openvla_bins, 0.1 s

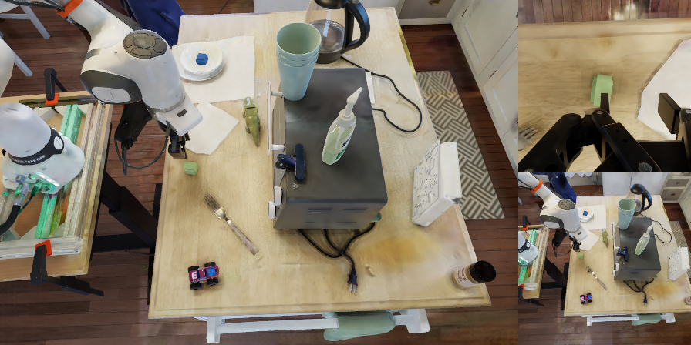R -199 -68 880, 0 46 89, 0 -89 46, 51. Camera 832, -2 -45 -89

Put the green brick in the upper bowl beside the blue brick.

128 130 128 128 129 129 148
